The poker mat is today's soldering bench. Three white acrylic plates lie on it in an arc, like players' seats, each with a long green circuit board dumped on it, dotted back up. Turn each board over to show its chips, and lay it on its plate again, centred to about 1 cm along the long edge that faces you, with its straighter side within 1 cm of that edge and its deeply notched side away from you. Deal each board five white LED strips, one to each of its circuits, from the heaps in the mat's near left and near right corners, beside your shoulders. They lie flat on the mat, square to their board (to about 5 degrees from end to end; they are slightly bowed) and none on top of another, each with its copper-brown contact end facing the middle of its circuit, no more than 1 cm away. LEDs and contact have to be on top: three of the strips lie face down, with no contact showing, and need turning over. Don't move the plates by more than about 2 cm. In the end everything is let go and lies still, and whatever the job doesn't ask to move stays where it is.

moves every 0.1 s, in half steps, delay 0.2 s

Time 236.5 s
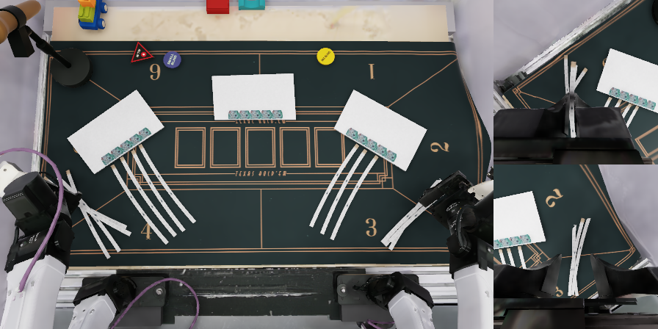C583 R621688252542577548575501434065 L393689253446575538556498583009

R520498516507510496494 L523502515
R533502524508516494488 L545504532499504496500
R540506533510520495488 L561510541495506494500
R540510533507520496488 L560516536493506494500
R542506535510522495488 L564518531491506495500
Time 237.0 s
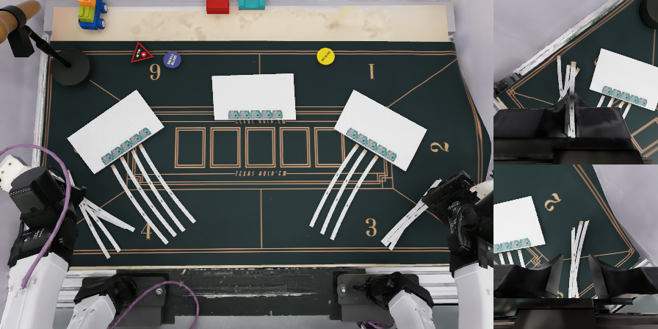C583 R622689253544576548573501432054 L398688257447574542559496581009

R545502538512522495488 L565518527491506495500
R548498541512522493488 L573518530490508497500
R541492537512516493488 L550516515492504498500
R540488541512516493488 L549518510492502500500
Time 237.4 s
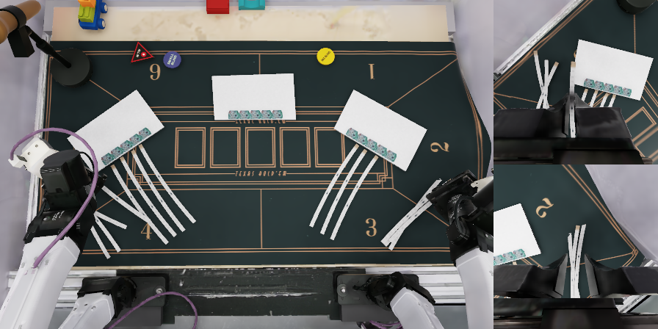C583 R626694255548577543567500426037 L409689266453575546565495576009

R541486543512514493488 L554518507491504502500
R545494546510516495489 L570520516489508501500
R538492540508514494493 L556518508491506502500
R534494535508510494500 L551518503491504502500
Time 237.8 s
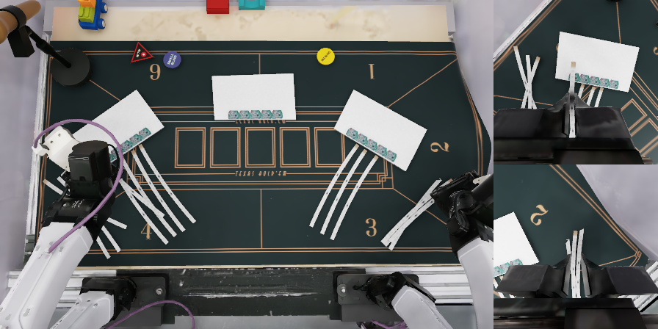C583 R629696257550577540562501422020 L419690271456576548570495571009

R530494532508508494500 L554520499493504504500
R528500533506506495500 L569522506493508504500
R525498530505506497500 L556520500493508504500
R523494530505504497500 L552522499493506504500
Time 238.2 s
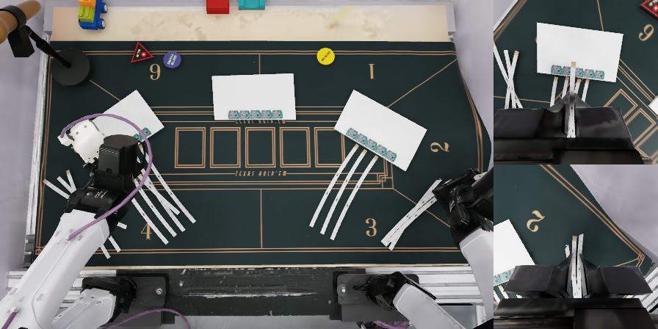C583 R631698258551577538560500420015 L428690274459576550573495568009

R521490527506504495500 L546522499494506505500
R519490526506502495500 L551524503494508505500
R518490524506502495500 L542524498494508505500
R518490524506502495500 L525528501496504505500
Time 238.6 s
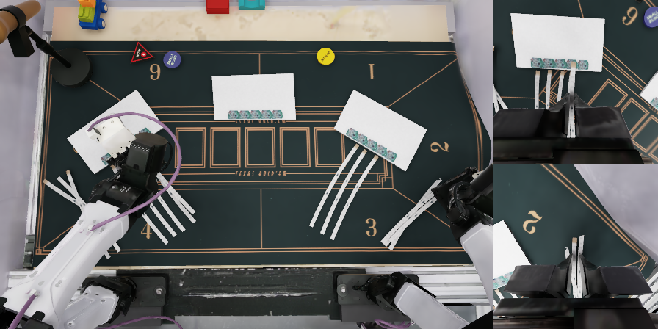C583 R632701259550578536559500419015 L441692277464576554579495561009

R516492523506502495500 L512530503496502505500
R516492523506502495500 L507534504496502505500
R516492523506502495500 L506530502
R516494523506502495500 L501526498
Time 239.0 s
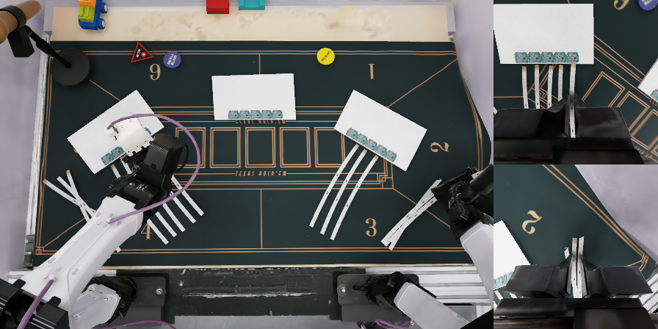C583 R632701259550578536559499419015 L447696277466577554582496558009

R516496523506502495500 L494524492494500505500
R516498523506502495500 L487528488492500506500
R516498523507502496500 L484530483490500507500
R517500522507502496500 L485528481490500507500
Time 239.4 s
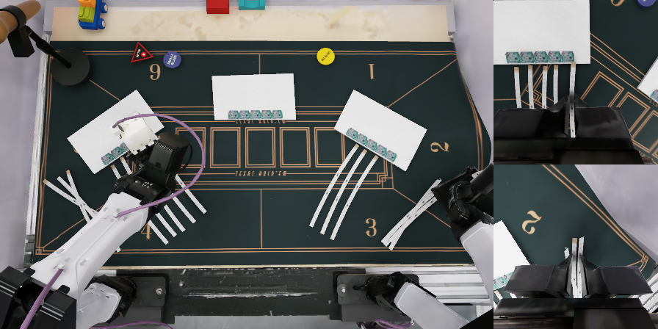C583 R632701259550579536559499419015 L448698279467576555582495557009

R517502522506502495500 L487524480490500507500
R515504521506502495500 L487522480490500507500
R513506518506502495500 L485522481490500507500
R515506519506502495500 L483522480490500507500
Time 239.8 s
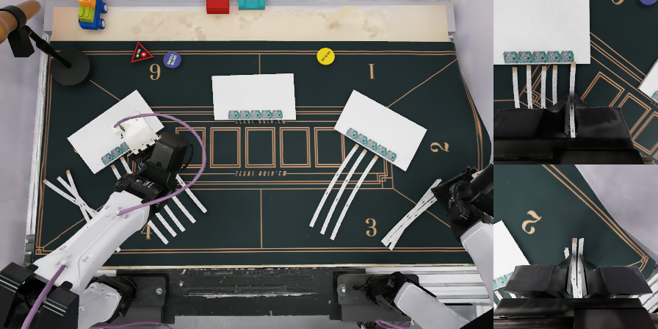C583 R632701259550579536559499419015 L449698279467576555582495557009

R513506518506502495500 L485520481492500506500
R513506518506502495500 L489514482492500506500
R513506518506502495500 L490512483494500505500
R513506518506502495500 L492510485494500505500
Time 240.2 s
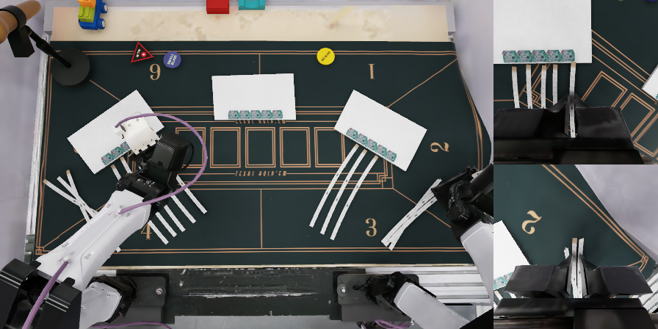C583 R632701259550579536559499419015 L448700279466577554582496557009

R515506519506502495500 L493508488
R513506518506502495500 L496504493
R513506518506502495500
R513506518506502495500
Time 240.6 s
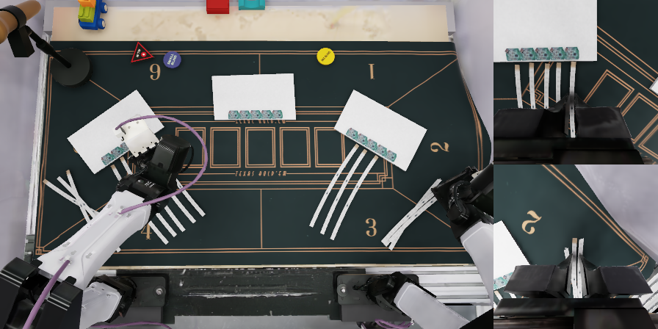C583 R632701259550579536559499419015 L447701277464577552582499557009

R513506518506502495500
R513506518506502495500
R513506518506502495500
R513506518506502495500
R513502518506502495500 L500500500500500500514
R512498516505502497500 L499500502500500500513
R513484518508502494500 L499500502500500500510
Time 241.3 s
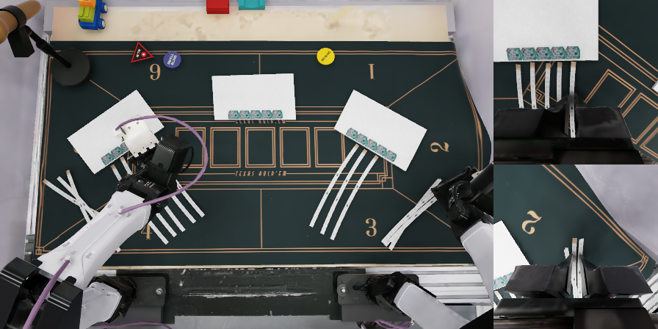C583 R632701259550579536559499419015 L447701277464578552582500557009

R513470520513502491500
R513468520515502490500 L503494503
R513466520515502490500 L505490506502500499500
R510478517510502493500 L509478513507502496500
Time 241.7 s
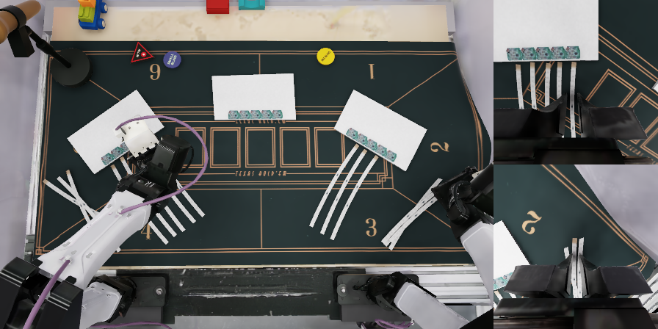C583 R632701259551578536559500419015 L447701276464578552582500557021

R504496509503502497500 L512464522510502493500
R502504507 L505450526511506491500
R505508506500502500500 L496438528514508489500
R505510506 L472434519510510488500
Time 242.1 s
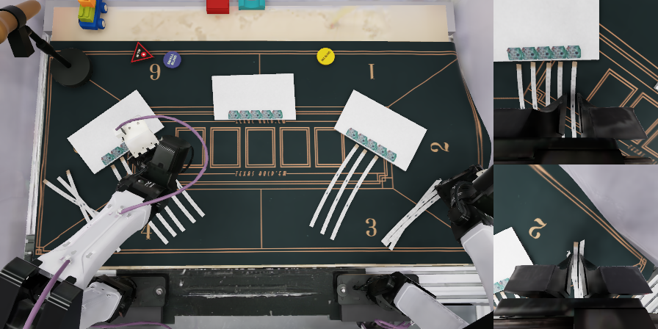C583 R633699261553575539559501419015 L447701276464578551582501557021

R503508505 L446440507503510488500
R502504507 L437456494498510491500
R502504507500502500500 L435474475492512491540
R501506504 L437482465492514493540
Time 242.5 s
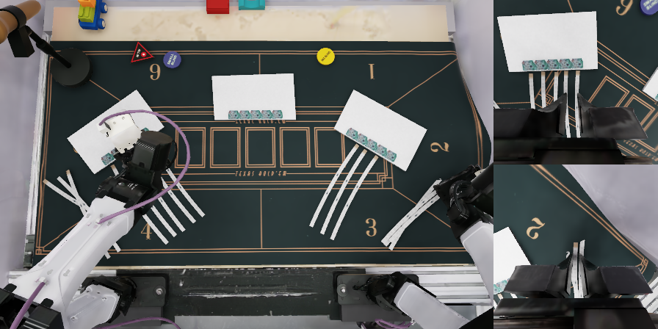C583 R634700261553576538558501419015 L440694278466577555583497555021

R501508504 L434482462492516491534
R503504505 L455480474496514493507
R503502505 L458480473498516491500
R503504505 L459482469500516492500
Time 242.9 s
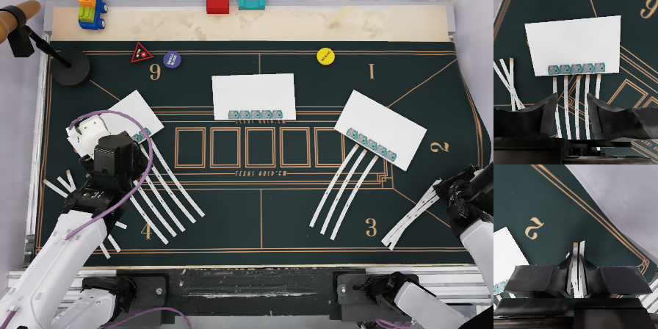C583 R634701261552576538558500419015 L427692272467580551584500555063

R503506505500502500500 L442484456500514492500
R503506505 L459482469502514492500
R503506505 L465482469504516495500
R503506505 L465486463506518495500
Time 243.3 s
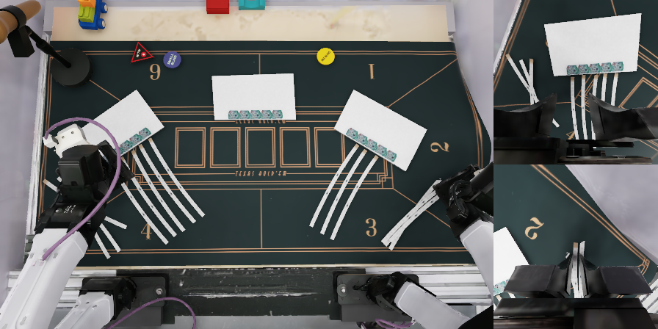C583 R634701261552576538558500419015 L417691266469581549585501553065

R503508503 L453488449505516497500
R503508503 L465486465507514496500
R503508503 L474484469509516498500
R501508502 L479490473509516498500
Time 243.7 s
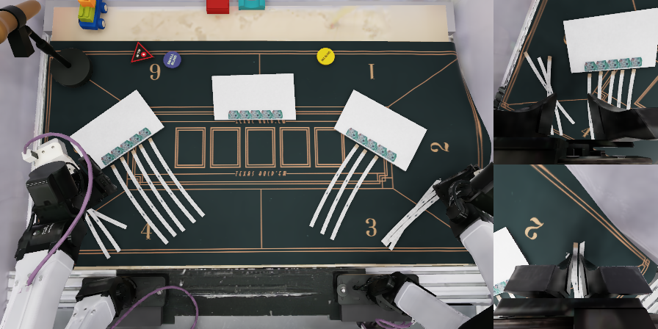C583 R634701261552576538558500418015 L409690258469581549586502552065

R501508504 L477492466509514498500
R501508504 L479488473511512499500
R503508503 L486488483511512499500
R503506503 L497488495511512497500
